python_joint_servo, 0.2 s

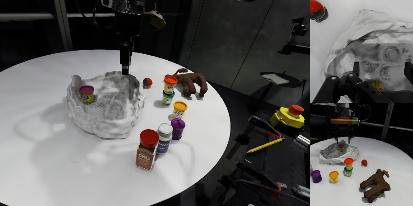R joints 21 30 -9 -103 5 135 -33, 638 142 145, 0 -1 -100, -67 75 -1, 70. Camera 278 477 366, 45 -68 -58, -77 -63 14
arm.servo_j([0.362, 0.529, -0.158, -1.805, 0.094, 2.352, -0.575])
arm.gripper.move(0.070)

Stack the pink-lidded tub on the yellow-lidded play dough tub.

arm.servo_j([0.375, 0.664, -0.142, -1.615, 0.105, 2.302, -0.522])
